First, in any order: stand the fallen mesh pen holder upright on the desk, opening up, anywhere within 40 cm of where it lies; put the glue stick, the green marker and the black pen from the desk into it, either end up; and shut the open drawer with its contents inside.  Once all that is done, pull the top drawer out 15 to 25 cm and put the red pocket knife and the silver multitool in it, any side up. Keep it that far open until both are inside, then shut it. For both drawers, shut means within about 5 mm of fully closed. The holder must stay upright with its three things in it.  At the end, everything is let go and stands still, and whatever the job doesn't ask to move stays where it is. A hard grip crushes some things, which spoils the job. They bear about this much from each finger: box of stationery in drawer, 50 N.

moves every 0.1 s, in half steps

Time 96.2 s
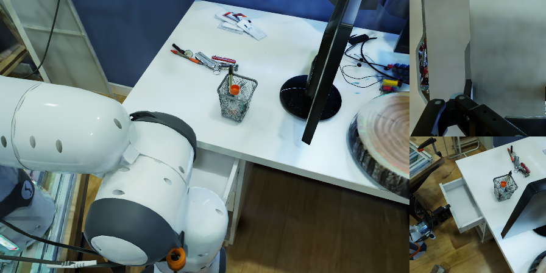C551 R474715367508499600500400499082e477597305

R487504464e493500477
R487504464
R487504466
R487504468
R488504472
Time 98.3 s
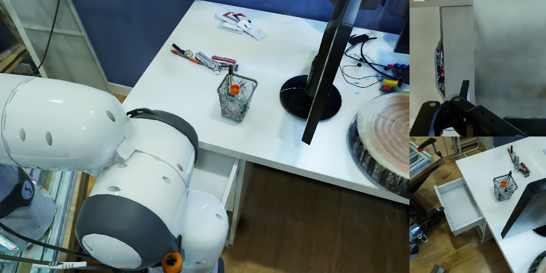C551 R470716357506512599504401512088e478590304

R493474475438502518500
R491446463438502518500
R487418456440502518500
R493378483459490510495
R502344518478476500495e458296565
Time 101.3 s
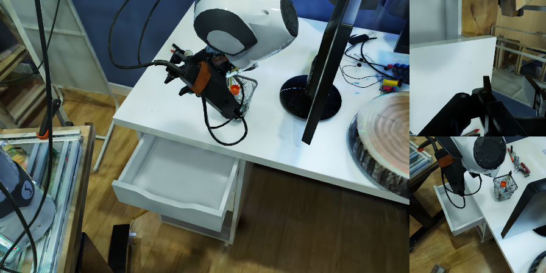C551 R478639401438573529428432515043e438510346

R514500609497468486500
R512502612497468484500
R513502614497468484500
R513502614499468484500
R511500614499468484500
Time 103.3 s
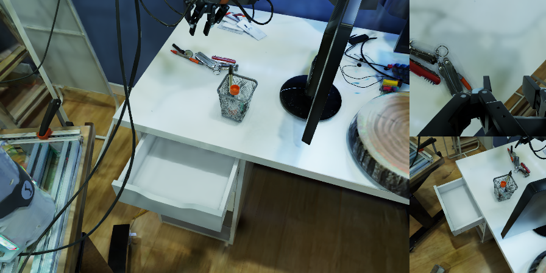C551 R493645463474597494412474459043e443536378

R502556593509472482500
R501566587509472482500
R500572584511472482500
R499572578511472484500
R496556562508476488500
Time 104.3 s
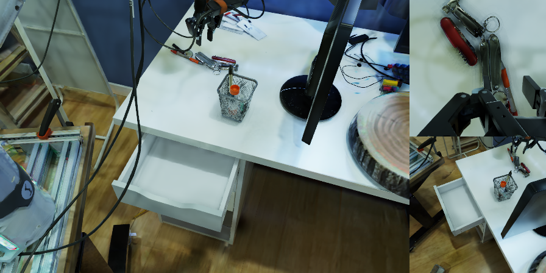C551 R497666482496600497421496438043e441554389

R488520533505488497500
R489516529504490497500
R489516529504490497500
R487516527504492497500
R485516529504492497500
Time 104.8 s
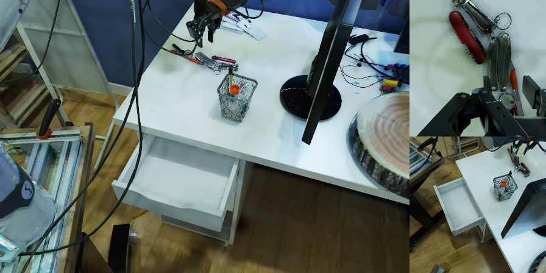C551 R498669484500600498424499435043e441557390

R484512524504492499500
R484506522502494502500
R485502517
R485500515
R482500514
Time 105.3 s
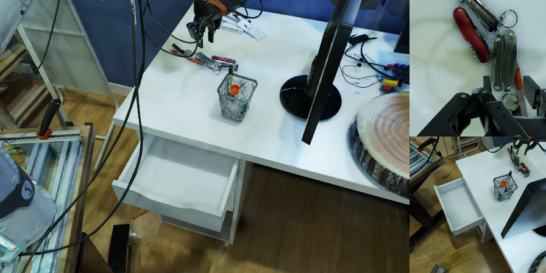C551 R498670486501600499425500434043e441559391

R482500512
R482500512
R485500507
R489500504
R492500500
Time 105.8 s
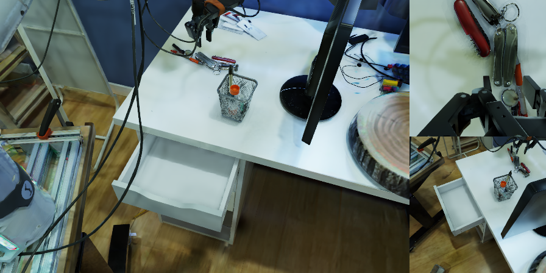C551 R497670487501600499426501433043e440559392

R494498499
R496498499
R496498499
hold
hold
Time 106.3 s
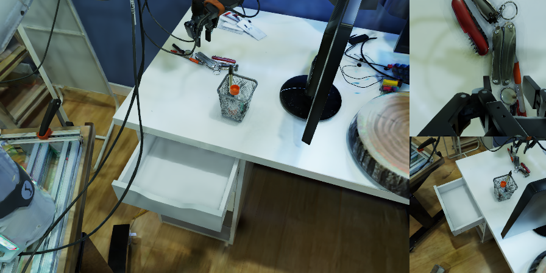C551 R496670487500600499426500433043e440559392

hold
hold
hold
hold
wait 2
R500524498495498505500
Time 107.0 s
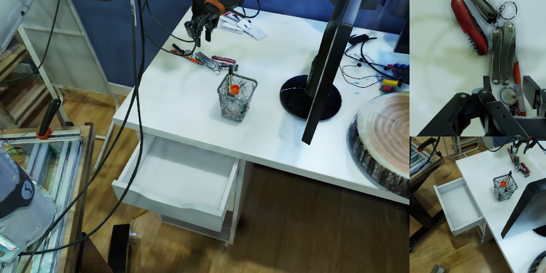C551 R496670487499600499426499433043e441560392

R500542498490498510500
R502556502490498512500
R508548509493498507500
R511546512
R509540513
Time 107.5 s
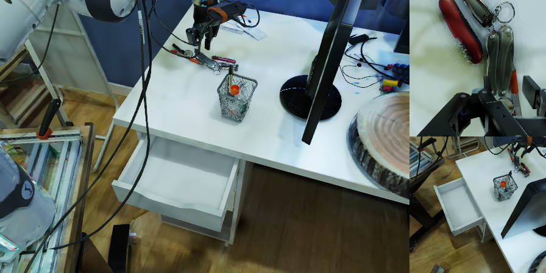C551 R496678485493600493427491432043e442570393

R504534511
R502528510
R502520508
R503518505
R503518505
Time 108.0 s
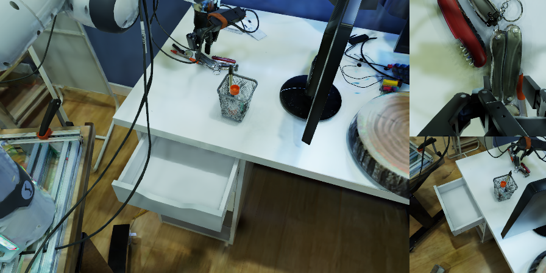C551 R495682486493600493427490432043e442576393

R503518504
R503516504
R503514505
R503510505
R504506507
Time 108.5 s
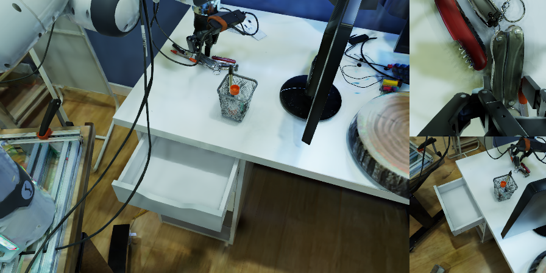C551 R495685486493600493427490432043e442577393

R503504505502500498460
R503504505502500498460
R503504505502500498460
R503504505502500498468
R503504505502500498469
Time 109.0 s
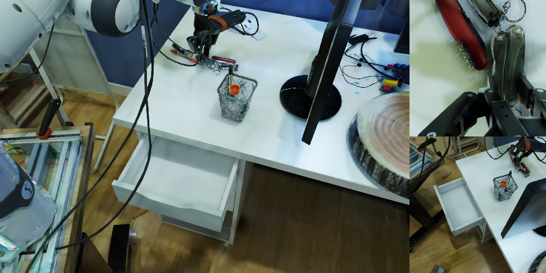C551 R496685486493600493427490432032e442578393

R501504506502500498469
R501504504
R501504504
R501504504
R501504504
R500504502
hold
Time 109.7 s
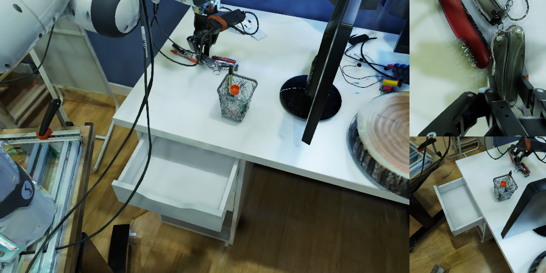C551 R496685487494600494427491432032e442578393

hold
R502504498
R501504496
R501504496
R501504496
R501504496
R501494496
R501484496
R499454496
R499424494
R498396492
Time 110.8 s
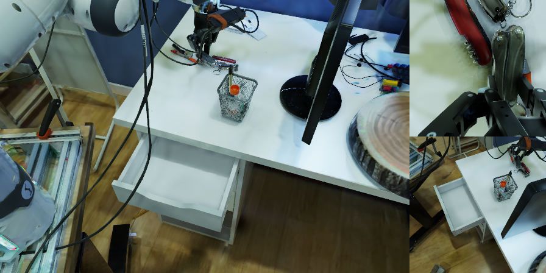C551 R496682488495600496427493432032e442576393

R498372488
R495392483
R491422475493502504490
R488452470491502506490
R487472468491502506490
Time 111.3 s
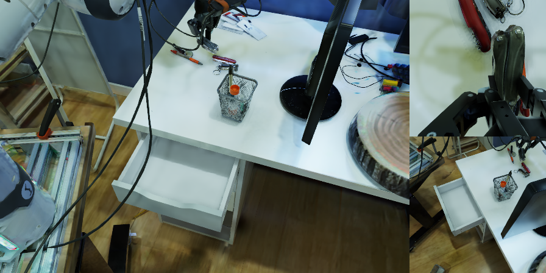C551 R497671490496600497427495432032e442568393

R488476470491502506490
R491474473493502504490
R494470479495502503490
R495474485
R496482491
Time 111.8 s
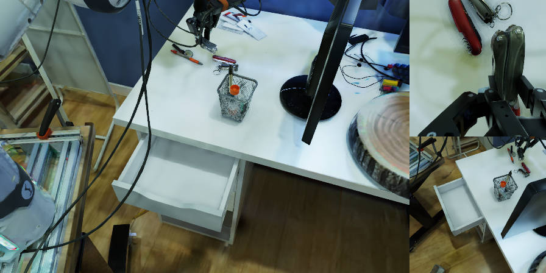C551 R496668487494600494427492432032e442565392

R497494496
R500504500
R500510502
R501508504
R503506505
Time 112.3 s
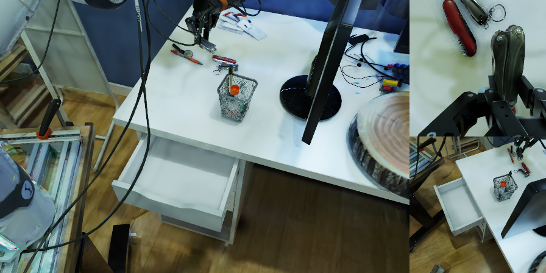C551 R495667485493600493427490433032e441563392

R504504507
R504504509
R504502509
R504502509
R504502509
R504502509
R504504507
R504504507
R501504504
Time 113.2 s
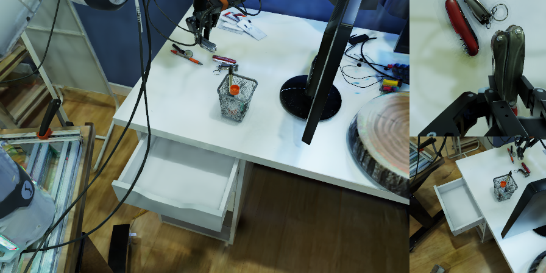C551 R496667486494600494427491433032e442564392

R501502504
hold
hold
hold
hold
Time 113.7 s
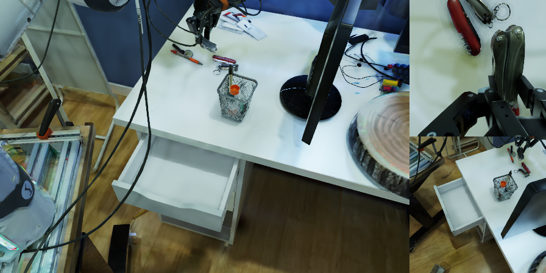C551 R496668487494600494427492433032e442564392

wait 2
R490496469500506500490
R482492440500514500490
R472488412498522502490
R465476387496524503490
R460466371496526503490
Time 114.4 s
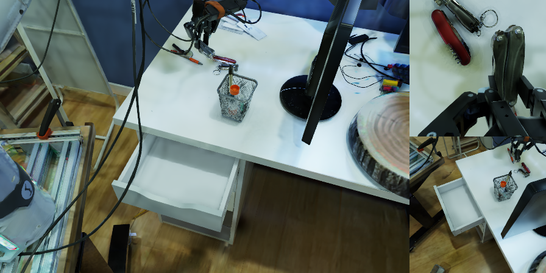C551 R495669482494600496421493439032e442557390

R458462363496526501490
R454462360496526501490
R451464359496526501490
R451466359496526501490
R452466361498528500490
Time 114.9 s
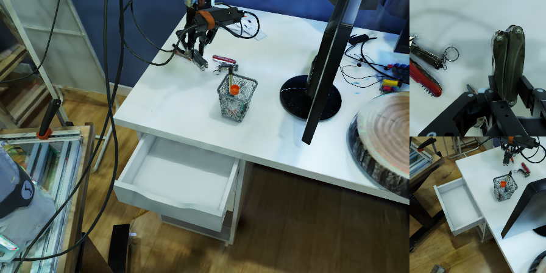C551 R490666462492600496412491454032e438537382

R452466363498528500490
R453466365500526500490
R453466367500526498490
R453466369500526498490
R452466371500526498490
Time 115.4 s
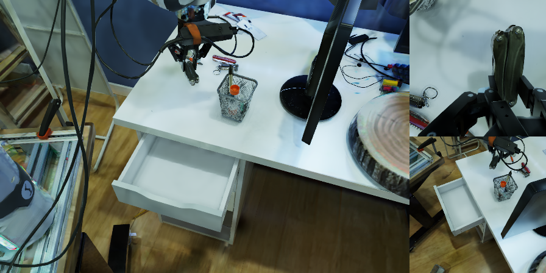C551 R485663444492600497405491469032e434524373

R452468373500526500490
R453470375500528500490
R455472374500528500490
R457482376502528500490
R455490378502528498490
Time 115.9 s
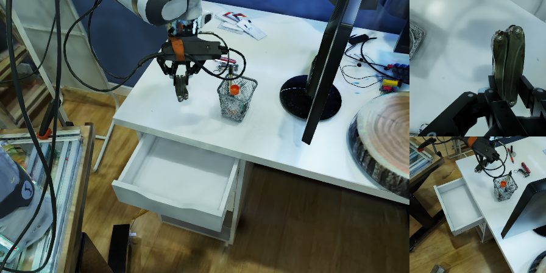C551 R479662425491600498401491486032e430515364

R456496380502528498490
R457508384500528498490
R457516388502528500490
R458522392502526500490
R461532398502526500490
